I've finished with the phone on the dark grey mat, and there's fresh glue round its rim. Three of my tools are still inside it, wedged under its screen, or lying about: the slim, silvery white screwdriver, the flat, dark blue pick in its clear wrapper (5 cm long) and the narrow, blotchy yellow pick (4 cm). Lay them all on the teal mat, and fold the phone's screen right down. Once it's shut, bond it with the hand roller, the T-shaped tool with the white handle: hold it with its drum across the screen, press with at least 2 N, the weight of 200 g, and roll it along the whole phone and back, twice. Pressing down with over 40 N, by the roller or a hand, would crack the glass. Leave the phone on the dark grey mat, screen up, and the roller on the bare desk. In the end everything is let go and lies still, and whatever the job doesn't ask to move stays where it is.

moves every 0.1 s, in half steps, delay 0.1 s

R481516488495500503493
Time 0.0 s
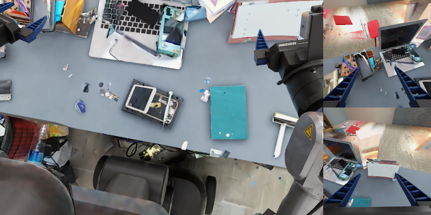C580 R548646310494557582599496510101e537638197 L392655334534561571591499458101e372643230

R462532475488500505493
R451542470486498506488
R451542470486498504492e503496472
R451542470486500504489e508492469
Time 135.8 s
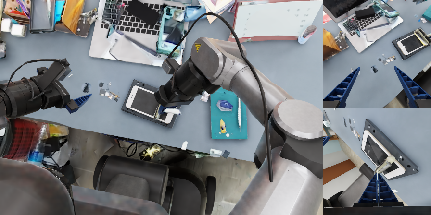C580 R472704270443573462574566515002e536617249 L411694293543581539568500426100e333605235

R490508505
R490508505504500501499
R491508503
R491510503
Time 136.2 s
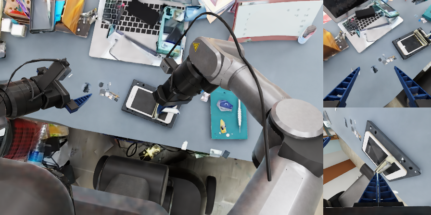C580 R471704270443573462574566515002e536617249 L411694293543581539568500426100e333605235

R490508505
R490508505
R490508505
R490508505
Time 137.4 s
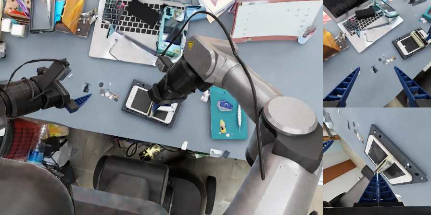C580 R467705272442572462573567516002e533618250 L411694293543581539568500426100e333605235

R490508505
R490508505
R492508504
R492508504
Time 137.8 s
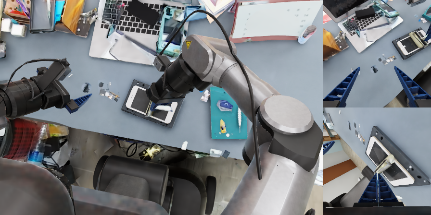C580 R465705272442572462573567516002e532618251 L411694293543581539568500426100e333605235

R495510503
R497510503
R499508502
R499508502
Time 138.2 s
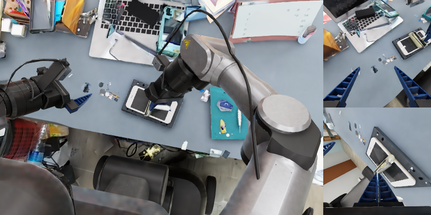C580 R465705273442572462573567515002e531618251 L411694293543581539568500426100e333605235

R499508502
R499508502
R499508502
R499508502
R499508502
R499508502
R499508502
R499508502
R499508502
R497508501504500499499
R495508503
R494510505
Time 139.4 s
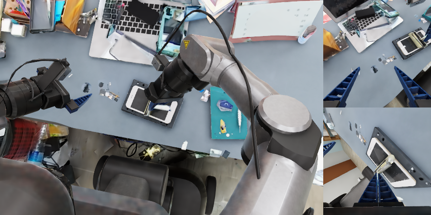C580 R464704273442572462572567516002e531618251 L411694293543581539568500426100e333605235

R494510505
R492508506
R492508506
R492510506
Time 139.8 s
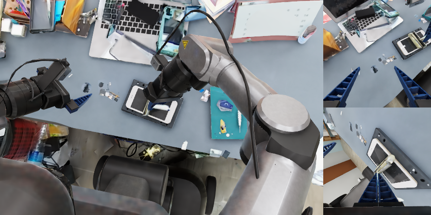C580 R463705273441572463572567516002e530618251 L411694293543581539568500426100e333605235

R492510506502502501499
R492510506
R494510505
R494510505
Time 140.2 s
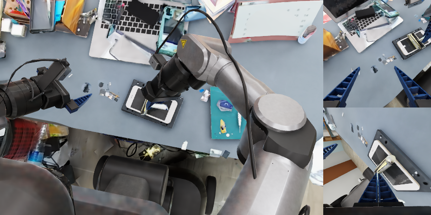C580 R462705274441571463572568516002e529619252 L411694293543581539568500426100e333605235

R492510504
R492510506
R492510506
R492510506
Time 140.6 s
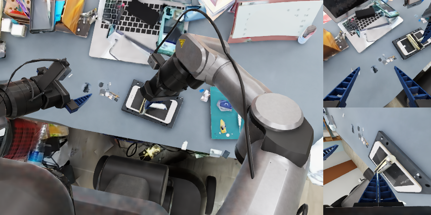C580 R461705274440571463572568516002e528619252 L411694293543581539568500426100e333605235

R494510505
R494510505502500501499
R494510505
R494510505
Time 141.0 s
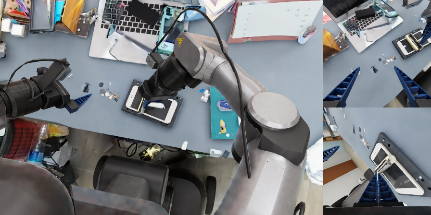C580 R459705275440571463571569516002e527619252 L411694293543581539568500426100e333605235

R494510505
R494510505
R494510505
R494510505
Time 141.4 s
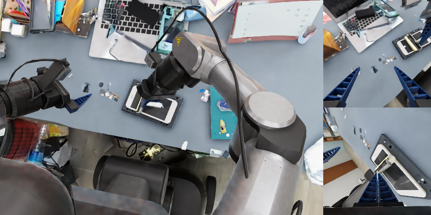C580 R458705275440571463571569516002e526619253 L411694293543581539568500426100e333605235

R494510505
R494510505
R494510505
R494510505504500499499
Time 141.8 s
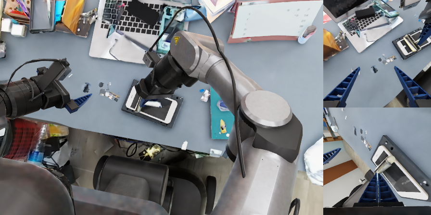C580 R457705276439570463571569516002e525620253 L411694293543581539568500426100e333605235

R494510505
R494510505
R494510505
R494510505
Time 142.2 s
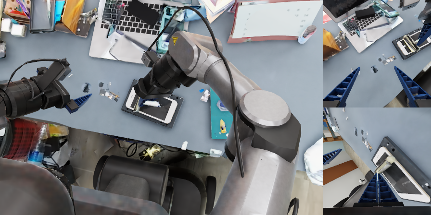C580 R456705276439570464570569516002e524620253 L411694293543581539568500426100e333605235

R492510506
R492510506
R494510505
R494510505502500501499
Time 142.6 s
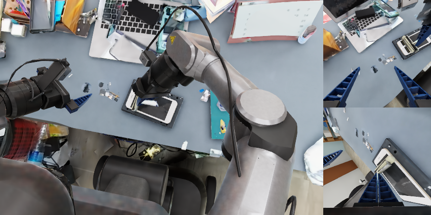C580 R454705277439570464570569516002e523620254 L411694293543581539568500426100e333605235

R494510505
R494510505
R494510505
R494510505
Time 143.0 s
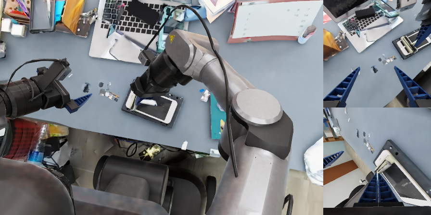C580 R453705277438570464569570516002e521620254 L411694293543581539568500426100e333605235

R495510503
R495510503
R494510505
R494510505
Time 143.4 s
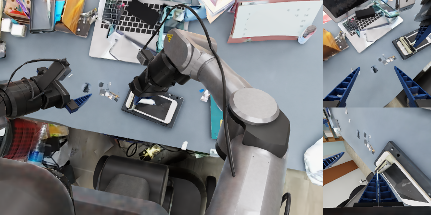C580 R452705278438570464569570516002e520620254 L411694293543581539568500426100e333605235

R500500500500500500499
R500500500
R510502495
R510502495
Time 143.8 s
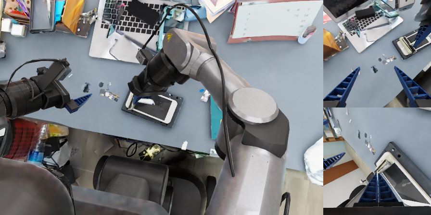C580 R452704278438569464569570516002e520620254 L411694293543581539568500426100e333605235

R508504496e505500497
R504504499
R504504499
R503504499
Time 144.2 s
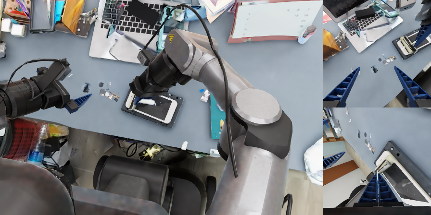C580 R453704277438569464569571516002e521620254 L411694293543581539568500426100e333605235

R503504499
R503504499
R504506499501498496499
R506508502503498497499
R504508501
R504510501
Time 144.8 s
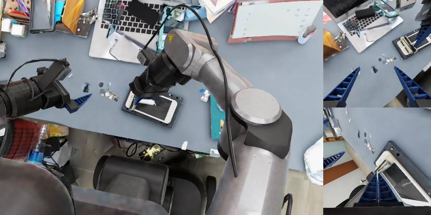C580 R453704277438570464569570517002e521620254 L411694293543581539568500426100e333605235

R501510503
R499508504
R499508504
R496508505
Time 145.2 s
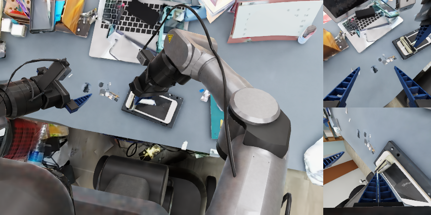C580 R452705277438570464569570517002e520620254 L411694293543581539568500426100e333605235

R496508505
R494508505
R496508505
R494508505
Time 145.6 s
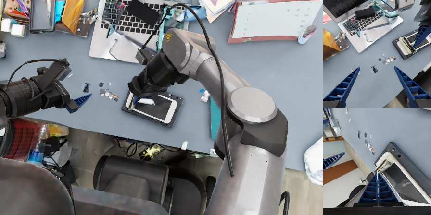C580 R452705278438570463569570517002e519620255 L411694293543581539568500426100e333605235

R494508505504500499499
R494508505
R496508505
R497508503
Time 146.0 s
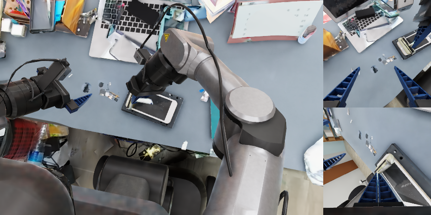C580 R450705278438570464569570518002e518620255 L411694293543581539568500426100e333605235

R494508505
R494508505
R494508505
R494508505
